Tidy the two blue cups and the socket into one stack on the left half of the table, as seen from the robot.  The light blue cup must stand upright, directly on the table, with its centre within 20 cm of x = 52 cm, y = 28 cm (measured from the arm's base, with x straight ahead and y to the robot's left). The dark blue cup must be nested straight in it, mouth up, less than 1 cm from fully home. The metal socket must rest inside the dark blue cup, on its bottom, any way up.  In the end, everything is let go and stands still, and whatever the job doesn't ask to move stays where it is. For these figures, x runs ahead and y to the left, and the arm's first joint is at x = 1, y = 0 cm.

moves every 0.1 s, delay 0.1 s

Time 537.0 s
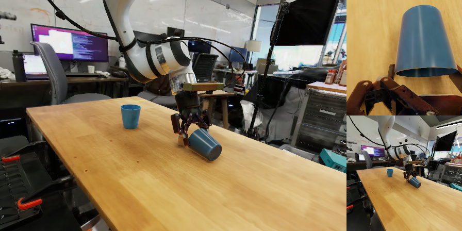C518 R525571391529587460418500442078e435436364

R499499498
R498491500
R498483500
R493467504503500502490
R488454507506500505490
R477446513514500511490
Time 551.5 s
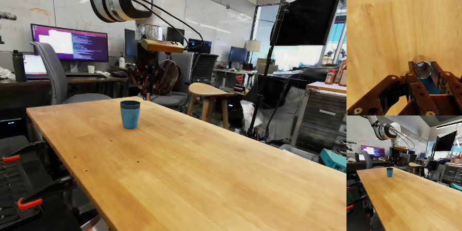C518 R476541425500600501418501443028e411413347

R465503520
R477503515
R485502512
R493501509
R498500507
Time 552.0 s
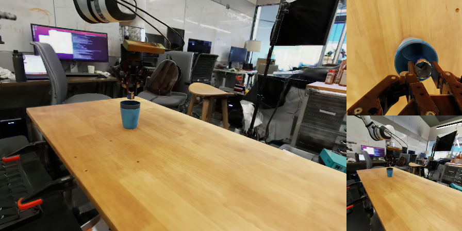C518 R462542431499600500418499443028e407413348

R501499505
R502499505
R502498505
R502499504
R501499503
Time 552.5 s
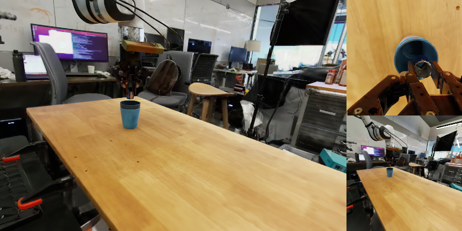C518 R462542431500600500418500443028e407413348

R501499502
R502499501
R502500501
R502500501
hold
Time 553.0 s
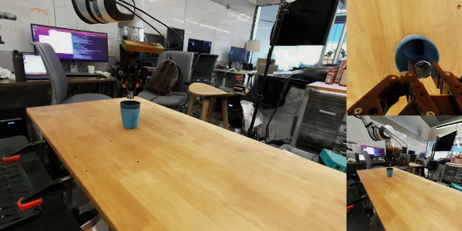C518 R462542432500600501418501443028e407413348

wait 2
R500507502
R499515502
R498530502
R498545502
R497550500
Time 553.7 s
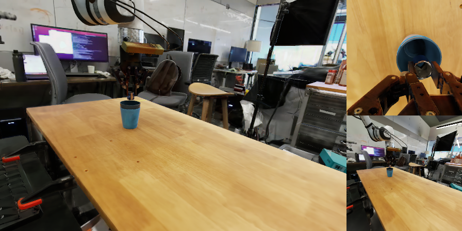C518 R462545433501600501418501443028e408414349

R498550499
R498540499
R499530500
R499518500
R499510500
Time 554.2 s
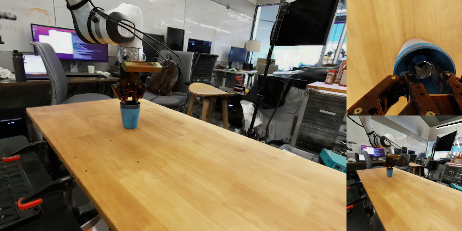C518 R462559432500600501418501443028e414418355

R500505500
R500504500
R500504500
R500504500
R499504500499500501514
R500503500499500501509
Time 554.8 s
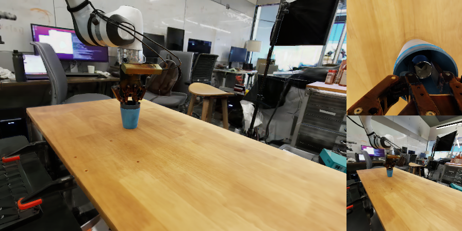C518 R461560432500600501418501443027e415418356

R500502500500500501509
hold
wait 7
R500490500
R500480500
R499459500
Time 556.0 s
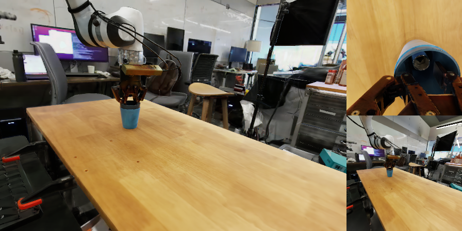C518 R462560433500600501418500443036e415418356

R497439498
R495430496
R494428495
R492439493499499501540
R492451492499499501540
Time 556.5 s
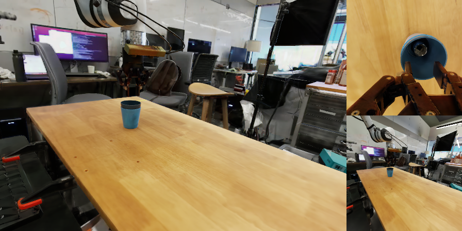C518 R464543435501600501417501444038e409414350

R492465492499499502540
R492475493499499502539
R493484493499499502530
R493490494499499502522
R493493494499499502514
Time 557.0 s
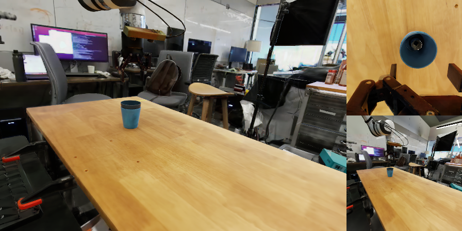C518 R463532434501600501417502444078e404411345

R493494495499499502505
R493494495
R493494495
R494494496
R496494497
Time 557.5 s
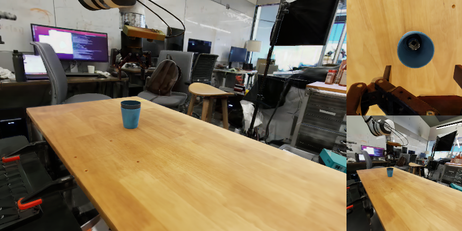C518 R462532433500600500418500443087e404411345

R498496498
R499499498
hold
R500503499
R499503499
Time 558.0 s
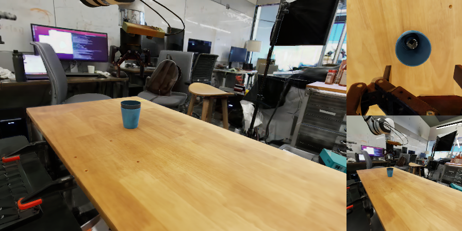C518 R462530433499600500418500443087e403411344

R499503499
R500502500
hold
hold
hold
hold
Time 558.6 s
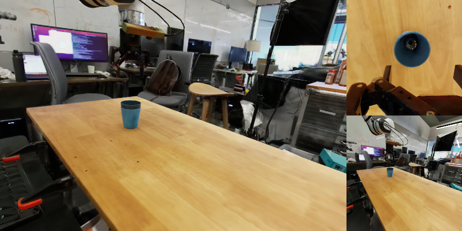C518 R461530432499600500418499443087e403411344

hold
hold
hold
hold
hold
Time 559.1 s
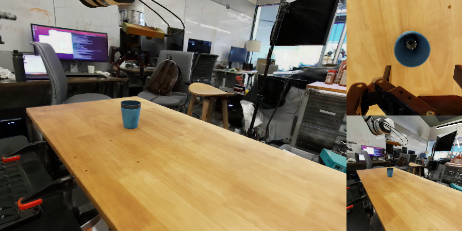C518 R461530432499600500418499443087e403411344

hold
hold
hold
hold
hold
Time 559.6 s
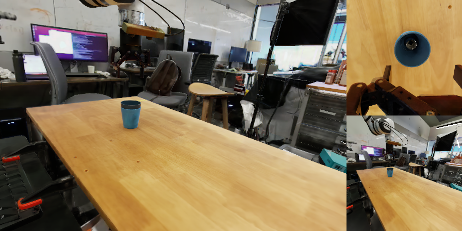C518 R461530432499600500418499443087e403411344

done
